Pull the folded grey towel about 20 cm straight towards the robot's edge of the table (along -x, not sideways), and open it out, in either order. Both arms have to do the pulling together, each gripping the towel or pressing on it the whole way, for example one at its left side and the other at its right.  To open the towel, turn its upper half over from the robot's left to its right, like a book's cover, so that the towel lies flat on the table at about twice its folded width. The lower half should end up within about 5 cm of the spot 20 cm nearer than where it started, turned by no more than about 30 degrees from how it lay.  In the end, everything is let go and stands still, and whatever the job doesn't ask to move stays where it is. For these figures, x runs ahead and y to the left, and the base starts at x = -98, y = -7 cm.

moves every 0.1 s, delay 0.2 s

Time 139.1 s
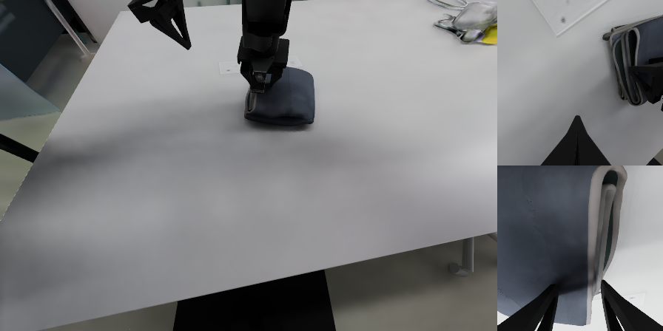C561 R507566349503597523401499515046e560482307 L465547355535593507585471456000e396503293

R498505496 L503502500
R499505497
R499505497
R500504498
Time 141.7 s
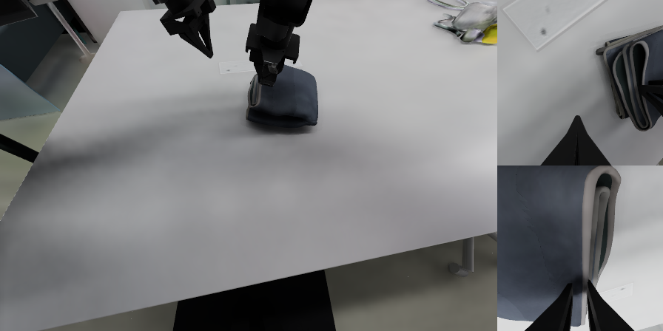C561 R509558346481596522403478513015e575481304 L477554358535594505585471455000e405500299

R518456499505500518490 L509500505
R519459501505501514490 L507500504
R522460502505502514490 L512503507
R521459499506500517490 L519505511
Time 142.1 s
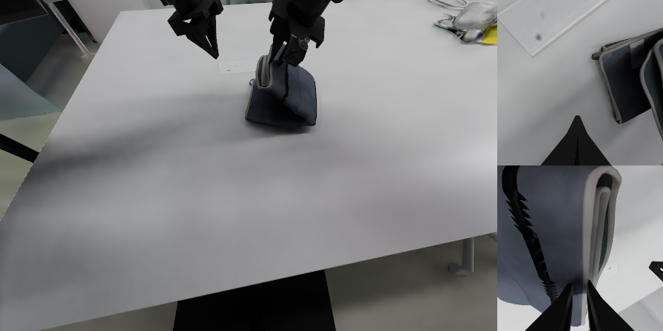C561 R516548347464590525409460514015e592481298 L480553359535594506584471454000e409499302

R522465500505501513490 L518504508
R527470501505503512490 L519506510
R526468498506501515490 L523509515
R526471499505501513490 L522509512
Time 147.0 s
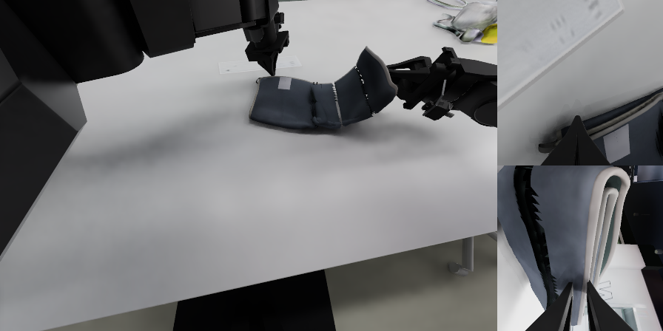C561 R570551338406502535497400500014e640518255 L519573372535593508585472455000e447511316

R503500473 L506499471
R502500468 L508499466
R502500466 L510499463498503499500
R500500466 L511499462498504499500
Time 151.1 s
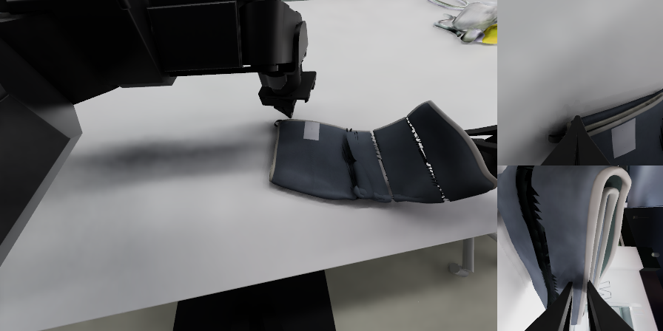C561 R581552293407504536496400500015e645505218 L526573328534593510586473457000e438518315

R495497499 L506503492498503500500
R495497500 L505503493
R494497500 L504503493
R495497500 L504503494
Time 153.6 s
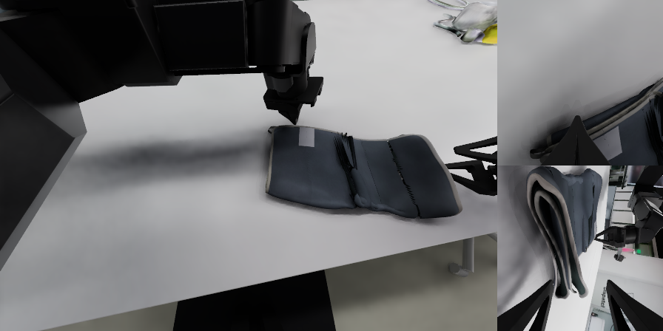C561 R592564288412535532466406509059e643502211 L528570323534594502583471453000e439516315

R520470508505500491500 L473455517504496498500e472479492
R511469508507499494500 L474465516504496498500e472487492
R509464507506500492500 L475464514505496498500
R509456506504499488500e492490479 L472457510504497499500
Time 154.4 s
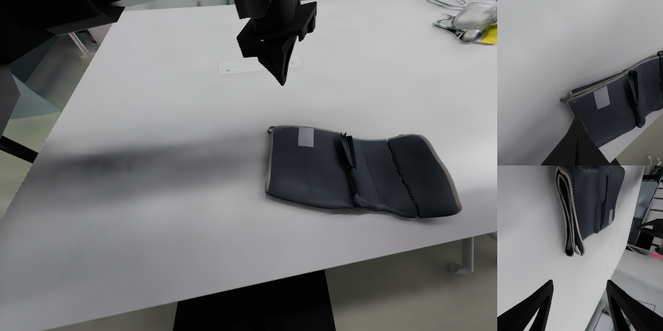C561 R608546288429563532438423514059e639496198 L514545324533595502584472454000e427502310

R491492501503497501500 L494488508503498498500
R491493501503497502500 L494489508503498498500
R492493501502497502500 L493489509503497498500
R492493501502497501500 L493489509503497499500
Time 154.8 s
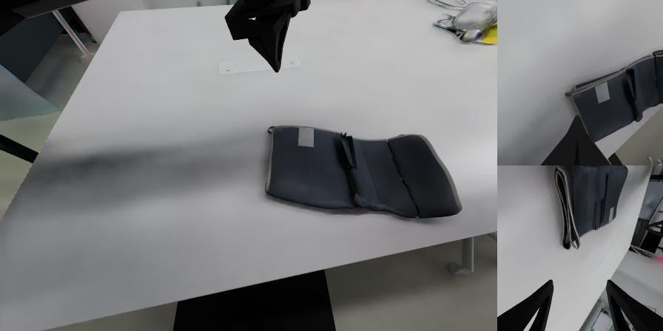C561 R608542289430564533436424511059e638496196 L512542325533594503584472453000e424498308

R493494501502498501500 L494490507502497499500
R495495501 L497492505
R497496501 L498495504
R498497501 L498498503
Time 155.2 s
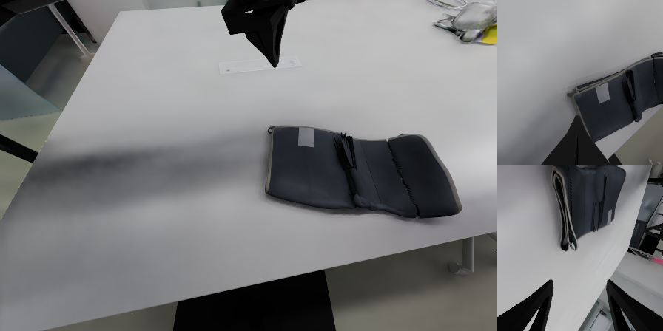C561 R607542289429563532436424510059e638496196 L511540326534594505584472454000e423498308

R499498501 L499499502
hold
hold
hold
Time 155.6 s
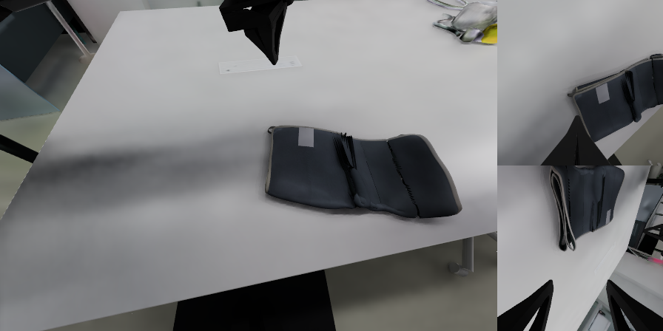C561 R607541289429563532436424510059e638496196 L511540326535594505584472454000e422498308

hold
hold
hold
hold
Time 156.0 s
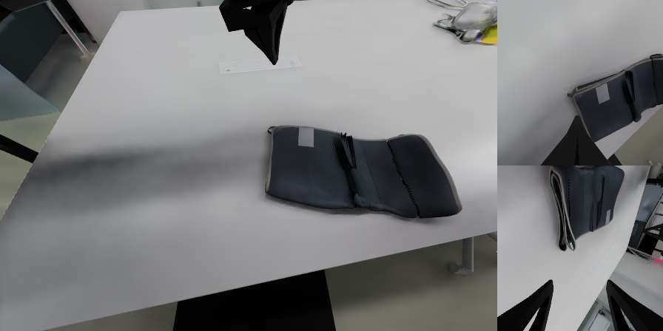C561 R607541289429563532436424510059e638496196 L511540326535594505584472454000e422497308

hold
hold
hold
hold
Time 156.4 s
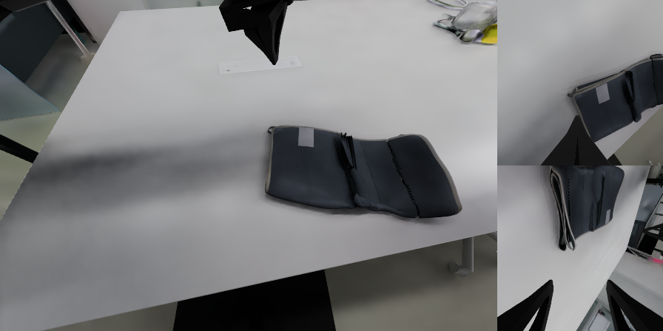C561 R607541289429563532436424509059e638496196 L511540326535594505584472454000e422497308

hold
hold
hold
hold
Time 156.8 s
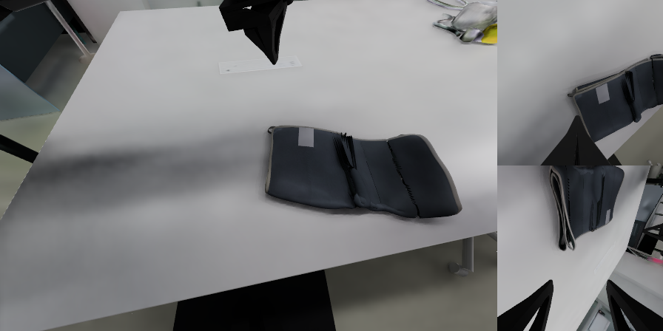C561 R607541289429563532436424509059e638496196 L511540326535594505584472454000e422497308

done
